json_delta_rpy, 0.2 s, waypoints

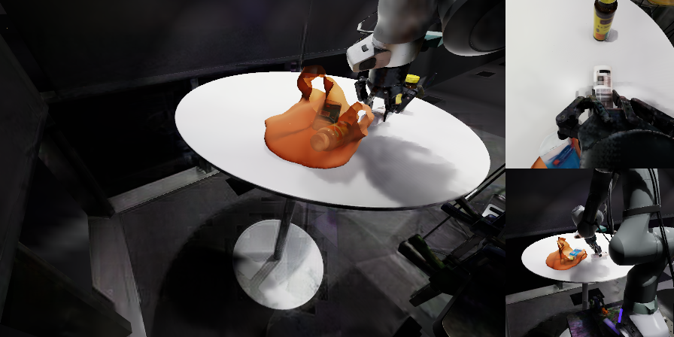R 543 -59 37, 7 -45 -89, -99 -14 -1, 43. Camera 289 524 253, 64 -44 -62, -54 -84 4

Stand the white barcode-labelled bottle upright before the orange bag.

{"arm": {"position": {"x": -71.0, "y": 5.1, "z": 65.8}, "rotation": {"roll": 15.0, "pitch": 2.0, "yaw": 1.6}, "grip": 0.04}}
